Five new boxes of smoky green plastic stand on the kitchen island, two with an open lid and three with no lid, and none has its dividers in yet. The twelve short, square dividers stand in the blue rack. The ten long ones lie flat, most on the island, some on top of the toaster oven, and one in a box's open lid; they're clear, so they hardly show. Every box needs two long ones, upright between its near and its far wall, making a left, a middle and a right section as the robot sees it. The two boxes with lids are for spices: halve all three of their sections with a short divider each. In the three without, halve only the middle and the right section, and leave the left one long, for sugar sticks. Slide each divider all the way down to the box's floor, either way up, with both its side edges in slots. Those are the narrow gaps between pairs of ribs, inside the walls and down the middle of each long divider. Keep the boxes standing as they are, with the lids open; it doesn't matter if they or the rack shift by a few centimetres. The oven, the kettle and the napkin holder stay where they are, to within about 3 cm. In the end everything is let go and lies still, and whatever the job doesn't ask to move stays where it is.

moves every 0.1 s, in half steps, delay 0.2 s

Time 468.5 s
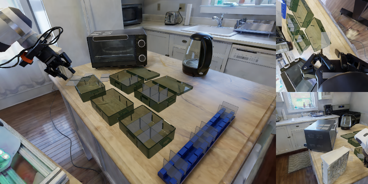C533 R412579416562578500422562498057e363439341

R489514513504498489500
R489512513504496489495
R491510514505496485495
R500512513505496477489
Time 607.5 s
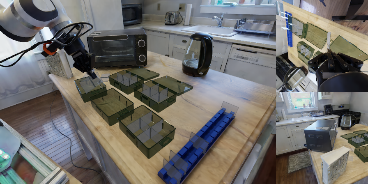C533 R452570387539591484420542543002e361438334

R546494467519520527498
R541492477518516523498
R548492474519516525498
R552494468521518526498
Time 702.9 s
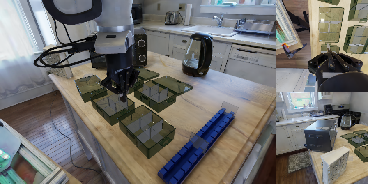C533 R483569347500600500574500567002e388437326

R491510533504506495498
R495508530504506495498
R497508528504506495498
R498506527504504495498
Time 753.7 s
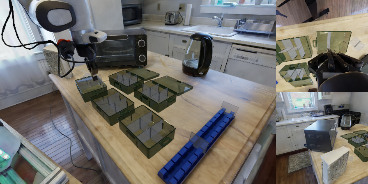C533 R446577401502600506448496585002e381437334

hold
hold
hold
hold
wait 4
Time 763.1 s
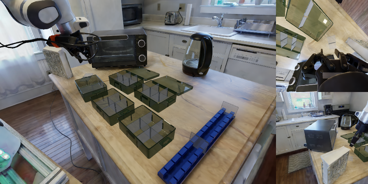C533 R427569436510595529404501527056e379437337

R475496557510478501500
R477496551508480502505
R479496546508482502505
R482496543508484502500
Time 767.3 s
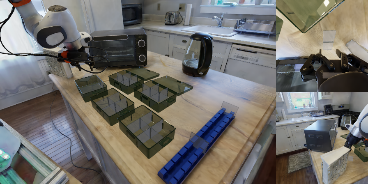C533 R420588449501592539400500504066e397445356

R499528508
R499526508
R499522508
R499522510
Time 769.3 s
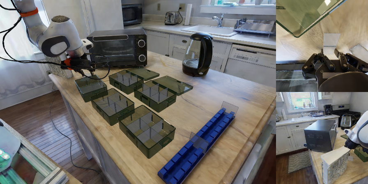C533 R420595451502592540400501502049e403450362

R496504492499500502491
R496504494497500501491
R496504494
R496504494
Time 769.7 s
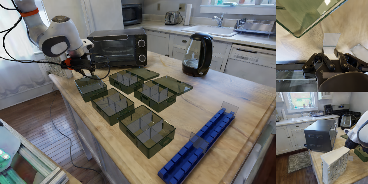C533 R421595451502592540400501502049e404450361

R496504494
R496504494
R496504494
R496504494
R496504494
R496504494
R496504494
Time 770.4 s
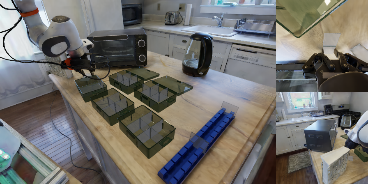C533 R421595450502592540400501502049e403450361

R496504494
R496504494
R496504494
R496504494
R496504494
R496504494
R496504494
R496504494
R496494494
R496484494
R496454494
R496426494
R499396483
R503372472
R503382440501500498490
R503402413497498495490
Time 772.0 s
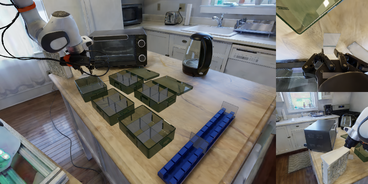C533 R419588450499592538400498502049e398446356

R504428411498498493490
R503454404496496492490
R501474399496496492490
R502484404498496493490
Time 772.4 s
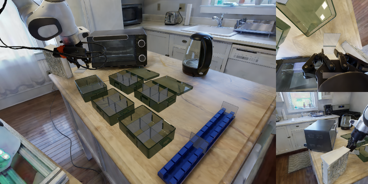C533 R419578440498593537400497503049e387440345

R504488411498496493490
R505488426501496492490
R505486439502496492490
R505484451502496494490
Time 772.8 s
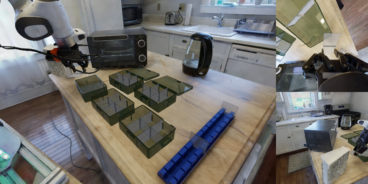C533 R419580426498594534400498502049e379438340

R504482461502496494490
R505480477504498495490
R504484489506498496490
R503490497506498496490
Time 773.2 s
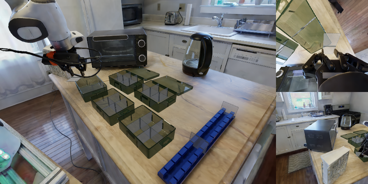C533 R419581420499595532400498502049e376437337

R504492499506498496490
R508496502504498495490
R510500503504498495490
R511502506504498493490
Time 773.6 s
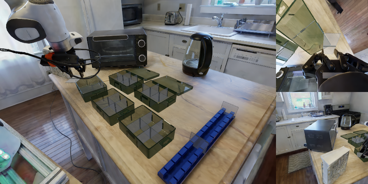C533 R418581418498595533400498501049e376437337

R513504506504498493490
R513500506504498493490
R514496509504498493490
R512494508504500495490
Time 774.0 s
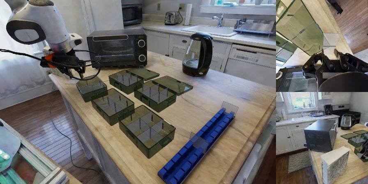C533 R418583418498595533400498501049e377437338

R512494508504500495490
R512494508506500496490
R512494508504500495490
R512494508
R510494509
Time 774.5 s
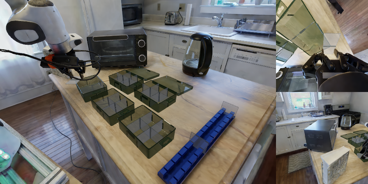C533 R418583418499594533400499501049e377437338

R506494508
R502496507
R501498504
hold
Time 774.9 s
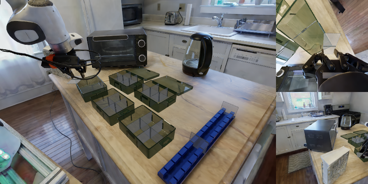C533 R419582419501594534400500501049e377437338

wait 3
R501498498504498499490
R501494498508496501490
R503496499511494499490
R503498499511494499490
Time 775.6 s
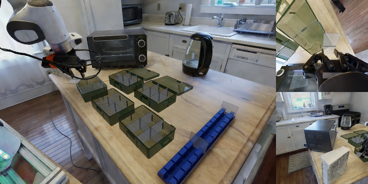C533 R419582419500593536400500500049e377437338

R502500501506496500490
hold
R499500504
R497500503
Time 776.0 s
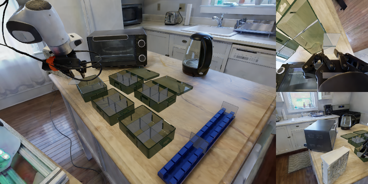C533 R420582418500592539400501498049e378437338

R497498503
hold
hold
R500500500500500500517
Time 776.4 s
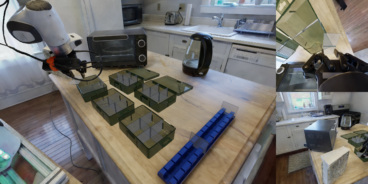C533 R420582419500592539400501498049e378437338

R500500500500500500517
R500500500500500500516
R500500500500500500507
hold
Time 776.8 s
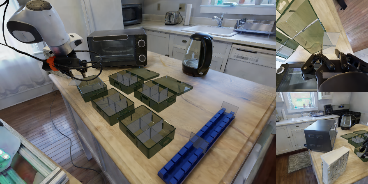C533 R420582419500592540400501498066e378437338

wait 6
R500500500496500499500
R500500500492500498500
R500500500490502499500
R499500496486502498500
R499502491486504498500
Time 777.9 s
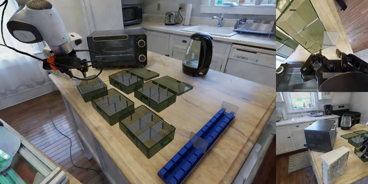C533 R420582420500593538400501497065e378437338

R499504485484504497500
R497506482484504497500
R497506482482504496500
R495504482482504496500
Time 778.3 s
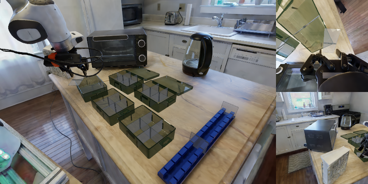C533 R420582421501595533400503497065e378437338

R493504481480506496500
R494502479480506498500
R497500478478506495500
R498498480478506495500
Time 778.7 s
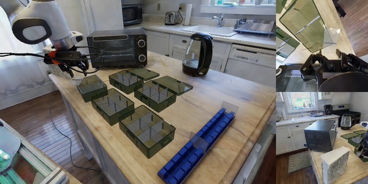C533 R420582421503597525400504497065e378437339

R501494484478506495500
R500492485475506494500
R503492484473506493500
R503492484471506491500
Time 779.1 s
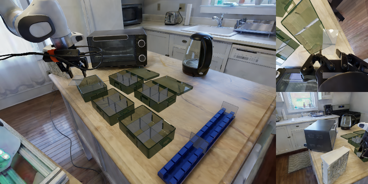C533 R419583420504599517400505498065e378437339

R505494485470506490500
R502492486476506484500
R499490491484506478500
R493490489492504474500
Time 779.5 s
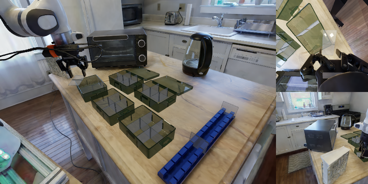C533 R419582419508600504400508498065e378438340

R492488485493504470500
R495488482494504467505
R499488477495504463505
R500490473496504461500
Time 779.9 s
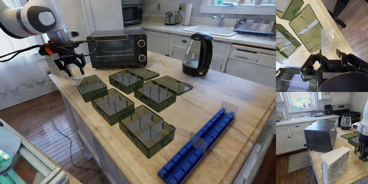C533 R416581421517599503401517498067e374438340

R503492472496504459500
R505494472496504459500
R509496473498504460500
R512498475498504460495
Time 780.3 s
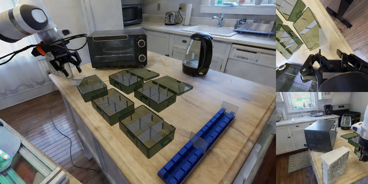C533 R413580421530595502405530498071e366439340

R514500475498504460495
R516502478498504460493
R517504478499504458500
R519504479499504458494
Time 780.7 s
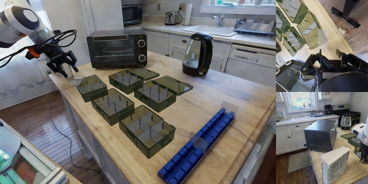C533 R411579421543590502410543498064e355441340

R522504478499504458500
R526508479499504449488
R530510478498504441492
R538512479499504439486
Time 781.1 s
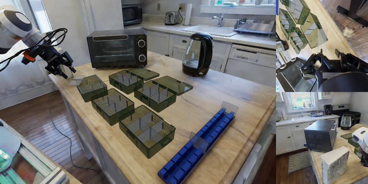C533 R409580421555583502417555499056e343446341

R549508484498502441492
R556502489499502451489
R557498493499504464494
R551498493498504474494
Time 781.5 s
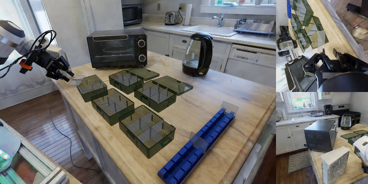C533 R410583419571570502430571498042e329455343

R545502496499504483500
R540508494500504487500
R533508494499504489500
R525508495499502489500
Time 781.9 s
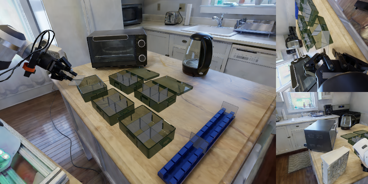C533 R415583419576565501435576499035e323461344

R520508496501502492500
R518506495501500492500
R518506495501500492500
R519506493501500492500
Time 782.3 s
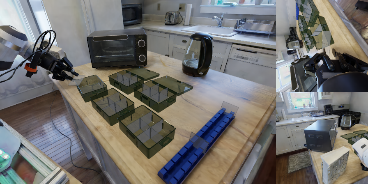C533 R416583419577564501436577499035e323462346

R516506495501502492500
R511504497
R506500500
hold
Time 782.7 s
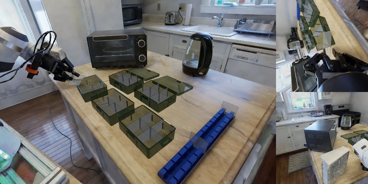C533 R418584418579562500438579499035e322463347

hold
hold
hold
hold
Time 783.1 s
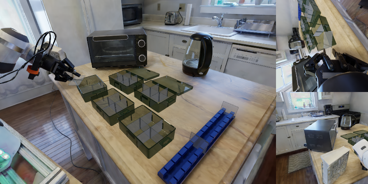C533 R419584418580561501439580499035e321464347

hold
R497500497
R497500497
R497500497
R497500497499500502469
R495500496499500502469
R495490496499500502468
R495480496499500502477
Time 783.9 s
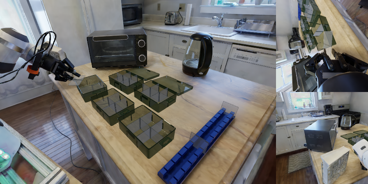C533 R419584418580561501439580499023e321464347

R499472497499500502485
R498476493499500504490
R499484491496498507500
R504482487496498507500
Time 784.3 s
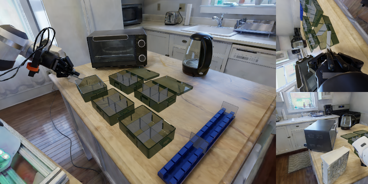C533 R420579420581559501441581502002e321463345

R507476485494500506500
R507472485494500506500
R507470483494508513498
R511468480496516520498
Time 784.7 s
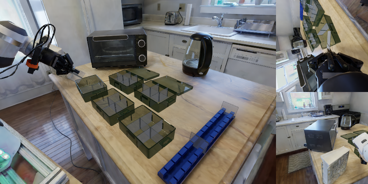C533 R421575420580561502439580502002e323460343

R513478479497526530498
R515490480498532539498
R514500483502536547498
R513504485503538549498
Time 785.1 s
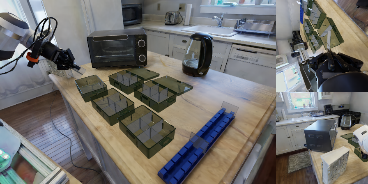C533 R424570418575566495435575509002e330454342

R514506488507540549498
R512506489507540549498
R511506491510538547498
R511504493512538546498
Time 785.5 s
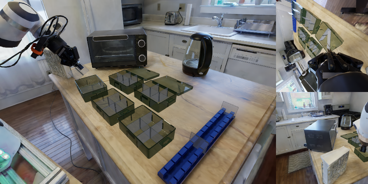C533 R429569416559580485425560527002e344446343

R510504495517538545498
R510502495518538543498
R510502495520536542498
R508504496521536540498
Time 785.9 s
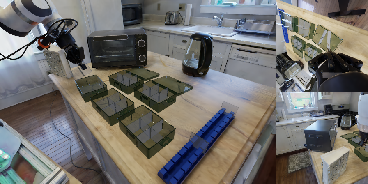C533 R433569414540590483423542548002e357441343

R507506498523534539498
R506508500524534535498
R499506504519522527498
R499506508520520523498
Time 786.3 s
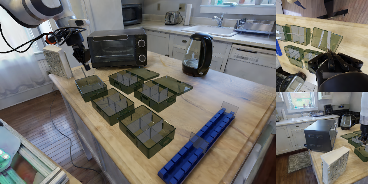C533 R437570412521597488430523568002e366439341

R499506510521518519498
R503504511522518517498
R502504507517512512498
R503506505517512512498
